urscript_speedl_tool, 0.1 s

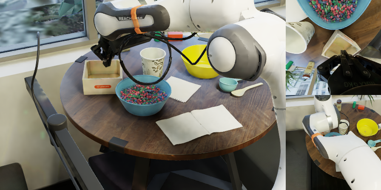R -119 655 1185, -19 95 24, -80 -1 -60, 6. Camera 759, 0 55 83, 100 0 0

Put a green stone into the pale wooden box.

speedl(in_tool([-0.026, 0.014, 0.133, -0.01, -0.01, -0.03]), a=5)
rq_move(254)
